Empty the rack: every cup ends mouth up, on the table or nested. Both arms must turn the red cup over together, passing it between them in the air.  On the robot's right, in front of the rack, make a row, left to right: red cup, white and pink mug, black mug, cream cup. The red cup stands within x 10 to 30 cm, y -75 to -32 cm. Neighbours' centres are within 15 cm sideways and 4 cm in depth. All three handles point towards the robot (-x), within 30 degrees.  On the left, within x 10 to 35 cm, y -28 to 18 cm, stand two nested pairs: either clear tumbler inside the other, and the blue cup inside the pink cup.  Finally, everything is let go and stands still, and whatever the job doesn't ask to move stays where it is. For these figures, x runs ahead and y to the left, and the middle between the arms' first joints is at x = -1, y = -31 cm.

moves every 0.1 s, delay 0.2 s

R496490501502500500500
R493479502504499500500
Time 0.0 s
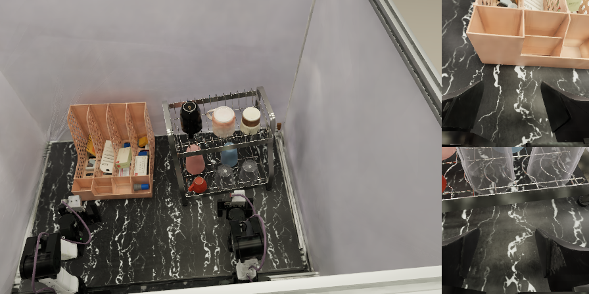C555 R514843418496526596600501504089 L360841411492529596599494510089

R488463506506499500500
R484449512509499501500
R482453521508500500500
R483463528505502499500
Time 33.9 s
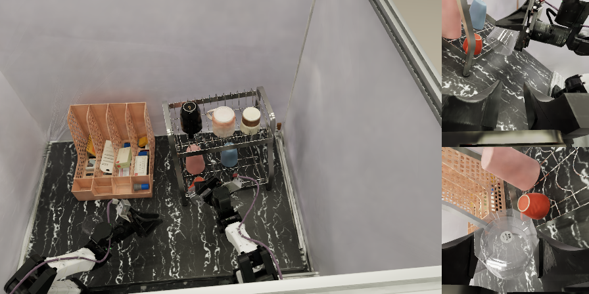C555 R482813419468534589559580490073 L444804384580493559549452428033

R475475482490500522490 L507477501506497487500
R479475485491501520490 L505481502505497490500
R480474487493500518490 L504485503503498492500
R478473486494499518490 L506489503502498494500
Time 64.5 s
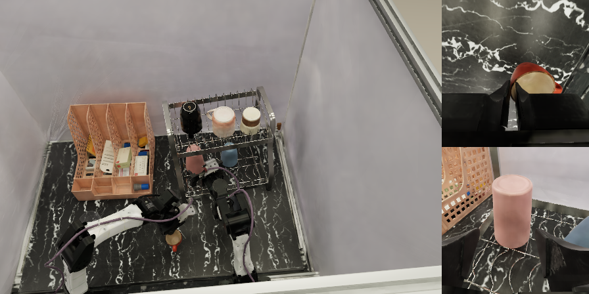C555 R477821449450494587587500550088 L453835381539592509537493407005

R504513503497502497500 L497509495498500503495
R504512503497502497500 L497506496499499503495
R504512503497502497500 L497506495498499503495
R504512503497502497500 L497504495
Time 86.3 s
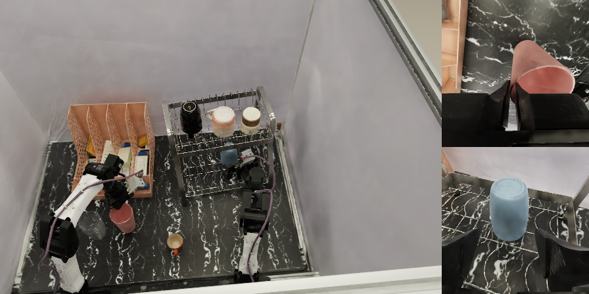C555 R515826460455505589589498545088 L401823402524597502542492409005

R483508524 L501508504502498500495
R485507519 L500506505502498500495
R488506516 L500505505502498500495
R491507514 L501504504
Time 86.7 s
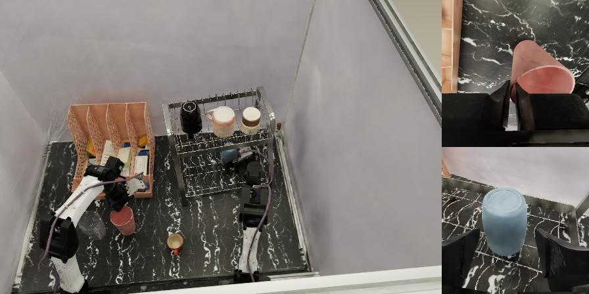C555 R512826467454504589589497546088 L400826401523597502542491410005

R491508513 L501504503
R491508511 L501504503
R491508510 L500503503
R491507510 L500503503
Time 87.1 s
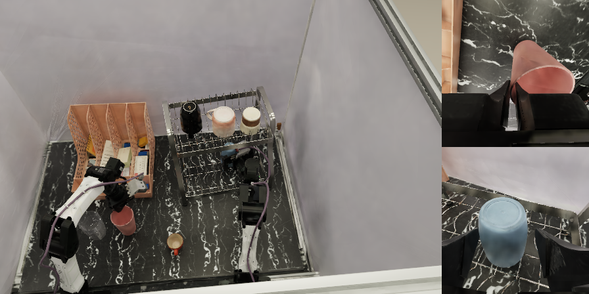C555 R511826471454504589589497546088 L400827401524597502542492410005

R491507510 L500503503
R491508509 L501503503
R492507506 L501502503
R493507504 L500501503
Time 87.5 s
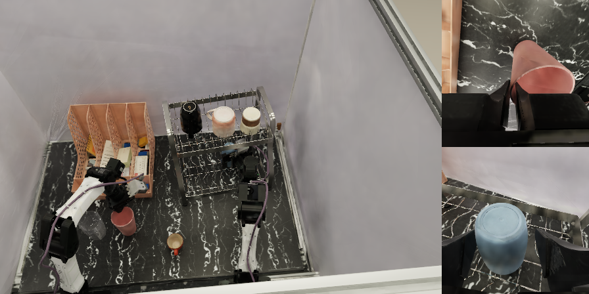C555 R510827474455504589589497546088 L400828401524597502542492410005

R494507502 L500500502
R495506502 L500500502
R494505502 L500500502
R494505502
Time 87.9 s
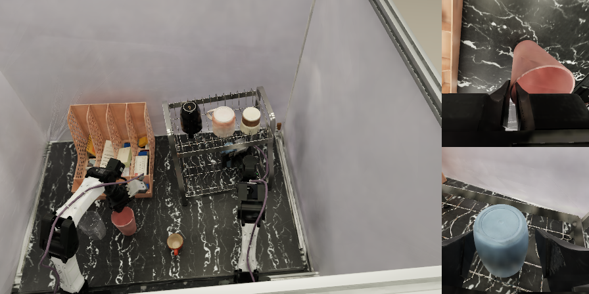C555 R509827475455505589589497545088 L401828401524597503542492410005

R495505502
R497503501
hold
hold
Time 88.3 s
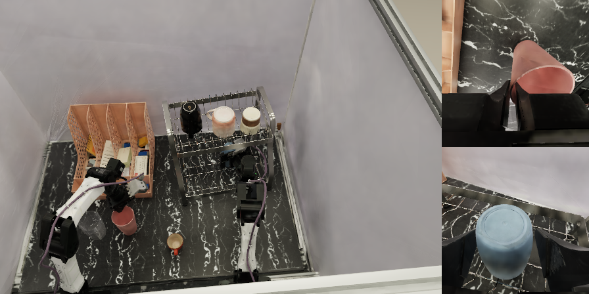C555 R508828475455506589589498545088 L401829402524597503543492410005

hold
hold
R500499500501500500460 L499500500501500501529
R500499500501500500460 L500500500501500501529
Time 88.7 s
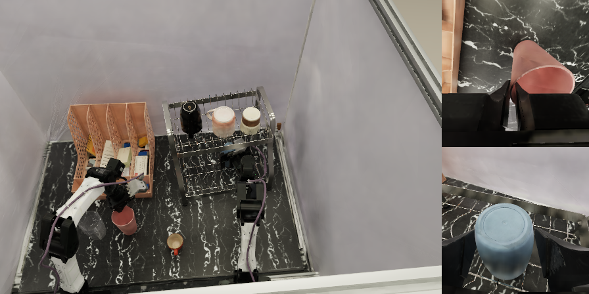C555 R508829475456506589589499545088 L401829402524597503544492410005

R500499500501500500460 L500499500500500501526
R500498500501500500460
R500498500501500500460
R500498500501500500460
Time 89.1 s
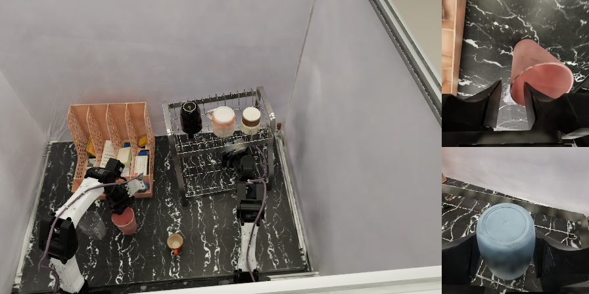C555 R508829475456506589590499545071 L400828402523597504544494410033

R500491500504500501490 L499488501
R500483500507500503490 L497475500
R498474496509500506490 L503461500503498495500
R496466492510500510490 L509455496506496492500
R493471485505500512490 L519464489508494486500
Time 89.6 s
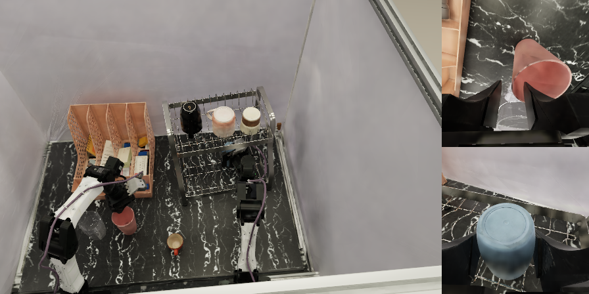C555 R508827475456504590590500544071 L400824403524597506544495410033

R490476480501499513490 L529469487511492481500
R487477475497499514490 L536479488512492477500
R484473472496499515490 L543489490512492475500
R483473468493500516490 L546492496513492474500
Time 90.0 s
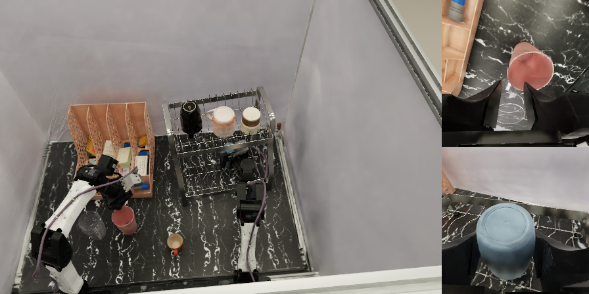C555 R506827472456500590589509544071 L403814400531593517550499413033

R482477466491500517490 L547491500515492474500
R482482463487500518490 L546485503517492473500
R482488461483500518490 L546480505518491472500
R483489461481500518490 L545478507519491472500
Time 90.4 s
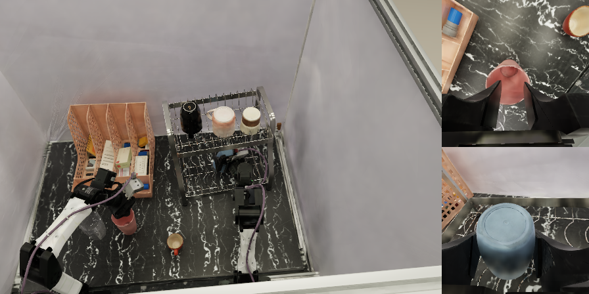C555 R501823464455501589587526543071 L412814394546584529557497418033

R483488461481501518490 L545477508519491472500
R484487462481501517490 L544477508519492472500
R485488462480500516490 L542475508519491472500
R485489462480500515490 L539473508519490472500
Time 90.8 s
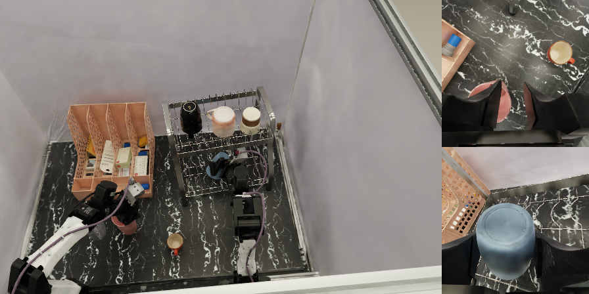C555 R495819453455508589581546537071 L423811392560567544563496422033

R485489462479500515490 L537471508519490471500
R484492461479499514490 L535470508519489471500
R483493460478499514490 L533469507520489470500
R484496460477499514490 L532467506520489470500
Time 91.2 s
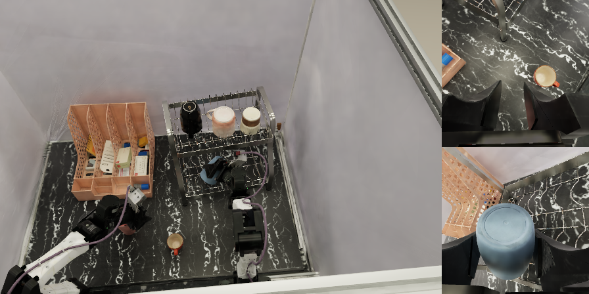C555 R491814444453516587573563528071 L433810389568547556567491426033

R483497460477499514490 L531464505520489469500
R482498461477498513490 L530459505521488469500
R481499461477498513490 L529459505520488468500
R479498462477498513490 L527463503519488469500
